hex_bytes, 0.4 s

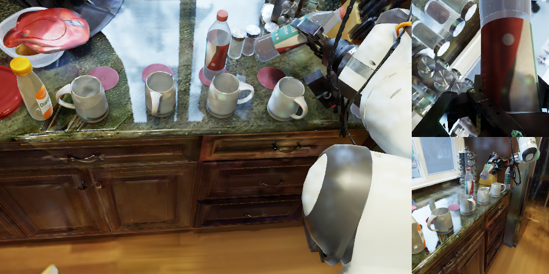R 288 641 733, -49 26 83, -60 -79 -11, 62. Camera 1091, 8 84 54, 100 -9 0

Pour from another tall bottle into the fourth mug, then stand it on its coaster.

9F78A180E5E07BAB2BC10
